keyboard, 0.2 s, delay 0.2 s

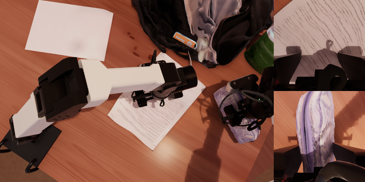R 323 688 84, 1 100 1, -94 1 -35, 50. L 77 747 144, 0 100 0, -97 0 -24, 75. Camera 761, 1 98 22, 100 -1 0

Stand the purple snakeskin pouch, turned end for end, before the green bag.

R> x42
